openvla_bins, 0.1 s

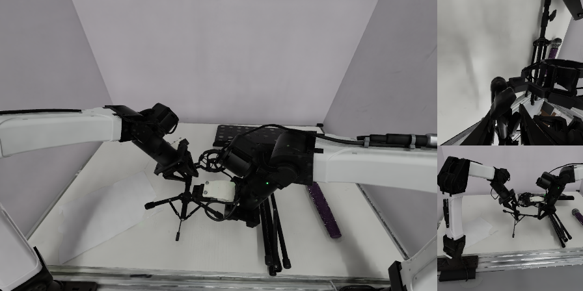R 25 175 468, -39 67 64, -9 66 -75, 0. L -86 92 568, 57 64 52, 82 -43 -37, 36. Camera 591, 2 -75 -66

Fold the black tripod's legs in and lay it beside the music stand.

123 130 128 128 128 128 0 127 128 128 128 128 128 0
